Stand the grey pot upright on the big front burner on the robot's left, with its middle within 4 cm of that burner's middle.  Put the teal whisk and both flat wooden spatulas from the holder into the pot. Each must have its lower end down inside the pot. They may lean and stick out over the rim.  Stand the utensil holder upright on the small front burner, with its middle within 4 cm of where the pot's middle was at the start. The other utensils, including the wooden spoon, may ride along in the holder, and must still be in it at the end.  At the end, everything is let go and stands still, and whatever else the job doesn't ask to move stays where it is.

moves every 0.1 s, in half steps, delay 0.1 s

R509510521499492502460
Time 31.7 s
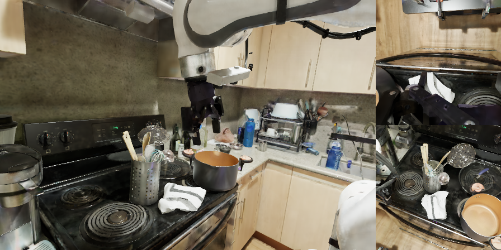C511 R520538382523597510437522426088e606477313

R518520542496482503460
R535536578494468503463
R549548606493458505473
R561560631492448507483
R565566645491440509493
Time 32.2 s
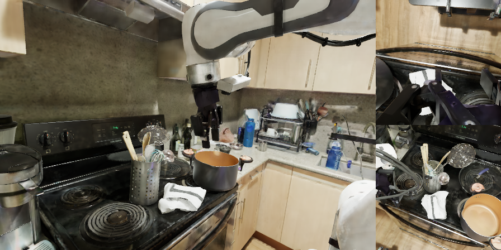C511 R525544395519598509451518415047e607477316

R568570651489436508500
R567572653489434508500
R566572654490434506500
R565572656492434507500
R565570656492434507500
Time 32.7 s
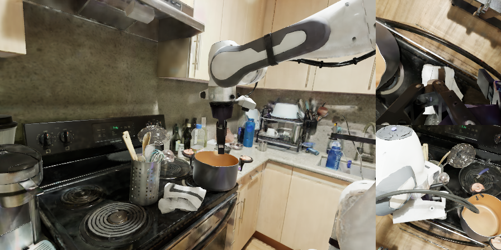C511 R539558423509599507488508401048e605476325

R563568660491432504500
R560562662491434504500
R553562663490434506500
R543556651490442506500
R537550641492448502500
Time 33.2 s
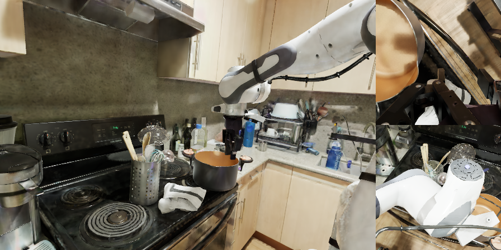C511 R553571450501600502529502404048e595475339

R525536614495458502500
R517526594497468501500
R507512563500480500500
R500502541502488501500
R498494524501494503500
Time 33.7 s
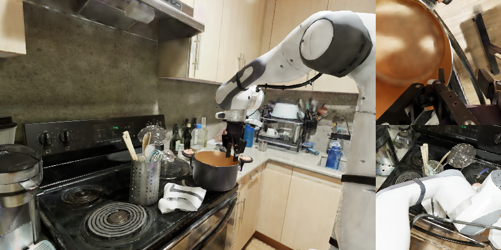C511 R557578464501600499546499411048e583477351

R498490517
R500490513
R500492512
R501494507
R500498504
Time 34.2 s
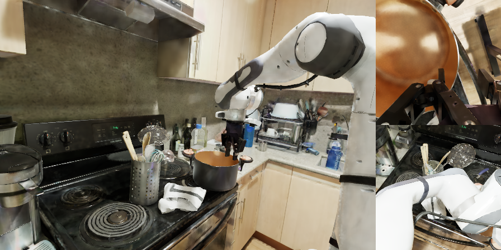C511 R557577465500600500547500412048e582478353

hold
hold
hold
hold
hold
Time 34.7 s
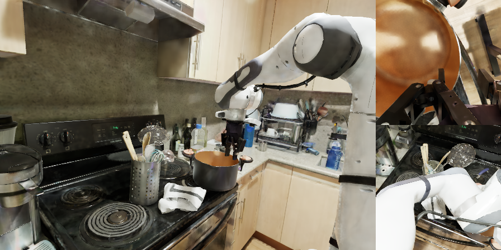C511 R557577466500600500547500412048e581478353

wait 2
R500528496
R501558494
R503588495
R502610496
R503602499
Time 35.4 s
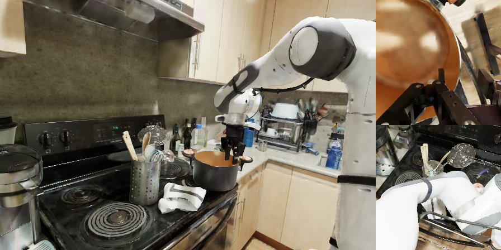C511 R557585465500600498547499412048e579479355

R501588498
R498556499
R496530500
R496512500
R494504499
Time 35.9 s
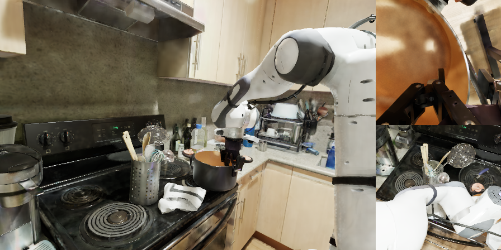C511 R558596465501600498547497412048e575481359

R494502499505498503460
R494502499504498502460
R496500495504498502460
R497498494502498501465
R499496493502500501475
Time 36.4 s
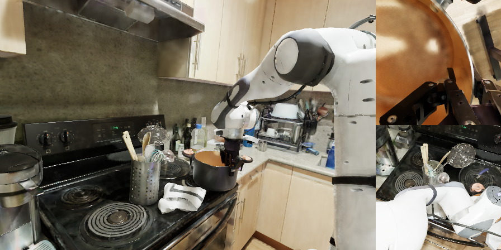C511 R557597465501600499548499412015e575481359

R501494494502500501485
R502494496502500501495
R501494498
R503494499
R502494501
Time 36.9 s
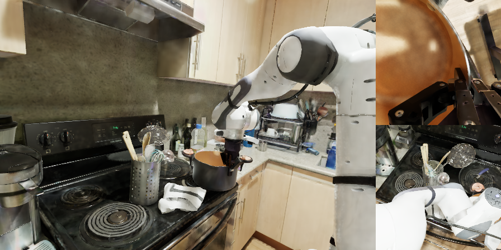C511 R557597465500600500548500412004e576481358

R502494501
R502494501
R508472502
R516450504
R527414505
R533386507
R533356511
